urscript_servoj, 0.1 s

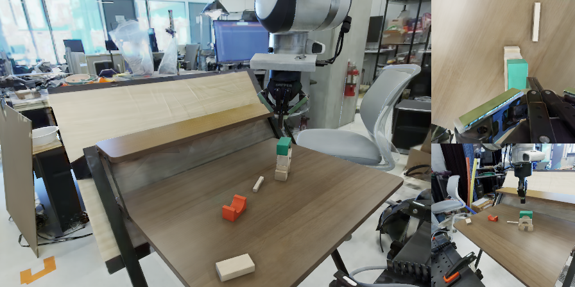R joints 1 34 -10 -100 9 135 46, 669 -89 159, 3 2 -100, 86 50 3, 0. Camera 227 426 369, 77 -53 -37, -58 -81 -4
servoj([0.0231, 0.5877, -0.1827, -1.7373, 0.1603, 2.3518, 0.8028])
rq_move(254)

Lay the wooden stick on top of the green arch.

servoj([0.0540, 0.5883, -0.1847, -1.7466, 0.1491, 2.3571, 0.8391])
rq_move(155)
